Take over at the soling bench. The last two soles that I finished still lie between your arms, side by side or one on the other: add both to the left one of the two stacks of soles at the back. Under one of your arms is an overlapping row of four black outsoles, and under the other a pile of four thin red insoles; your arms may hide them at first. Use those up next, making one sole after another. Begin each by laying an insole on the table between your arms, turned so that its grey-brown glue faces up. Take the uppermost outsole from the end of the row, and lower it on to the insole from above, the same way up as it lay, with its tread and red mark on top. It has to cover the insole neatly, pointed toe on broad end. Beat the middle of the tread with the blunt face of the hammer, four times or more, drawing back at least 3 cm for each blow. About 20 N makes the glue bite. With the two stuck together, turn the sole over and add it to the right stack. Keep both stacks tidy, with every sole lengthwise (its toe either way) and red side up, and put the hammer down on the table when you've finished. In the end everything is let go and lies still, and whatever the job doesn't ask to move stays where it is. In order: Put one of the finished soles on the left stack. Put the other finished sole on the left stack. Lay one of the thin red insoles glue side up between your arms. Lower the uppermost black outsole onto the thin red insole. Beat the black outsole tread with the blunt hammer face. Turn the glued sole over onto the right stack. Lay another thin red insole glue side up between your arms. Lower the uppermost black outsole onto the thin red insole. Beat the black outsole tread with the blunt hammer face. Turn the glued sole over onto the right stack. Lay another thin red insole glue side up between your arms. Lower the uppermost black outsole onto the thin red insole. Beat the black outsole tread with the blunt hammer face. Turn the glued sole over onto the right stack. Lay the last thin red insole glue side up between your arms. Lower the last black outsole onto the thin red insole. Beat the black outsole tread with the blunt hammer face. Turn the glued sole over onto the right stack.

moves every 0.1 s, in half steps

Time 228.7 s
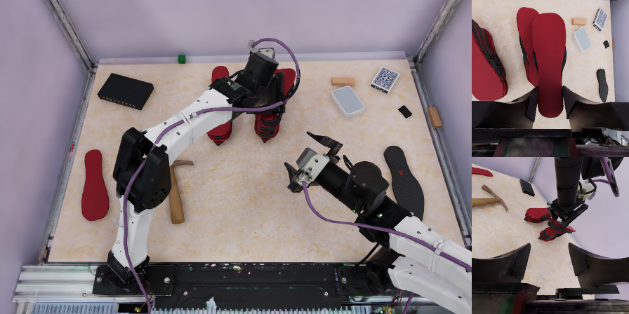C561 R527684359434510575560447560087 L517698401534569564594474478054

R544546517419552522500 L480526572528474565490
R544544512422552522500 L462532548518480546490
R543546510420550521500 L460524538512486530490
R544544509423550521500 L468500523511492517490
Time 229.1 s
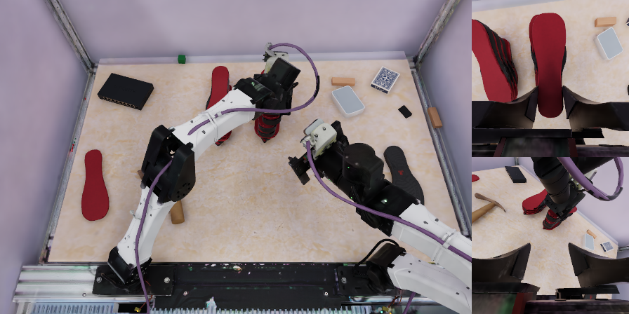C561 R531685363449529581578476558087 L516706407514570570599496483054

R546544508425550520500 L477482520511494510490
R537542502439540516500 L482482516509496506490
R527538494452530510500 L484482515508496505490
R517534489467520505500 L485482514507498503490
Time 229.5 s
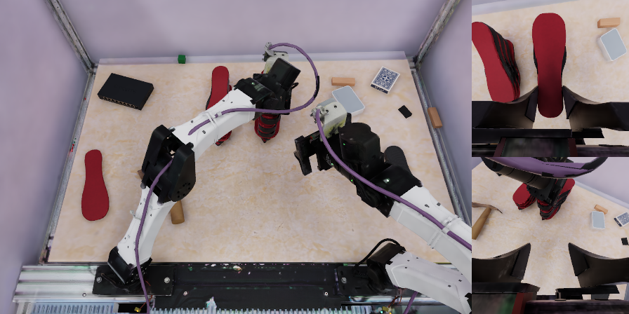C561 R536688365460545580589496546087 L516706408512569571599498484054

R511526491479512501500 L485482514507498503490
R508518495488508500500 L489484512507498503490
R506512498492506498500 L495484508
R506508501494504499500 L497486507
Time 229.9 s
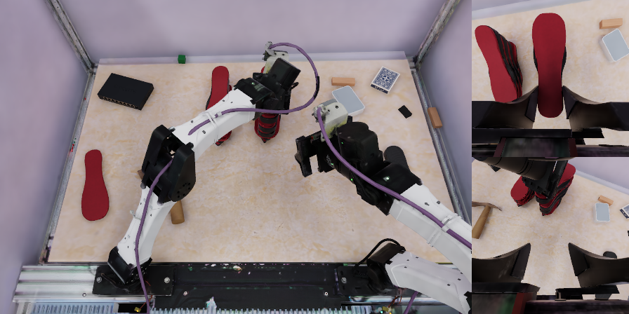C561 R537690363463551578590501543087 L515706408511568572599501484054

R506506501 L501486504
R504504502 L499488503
L501488502
L501488502
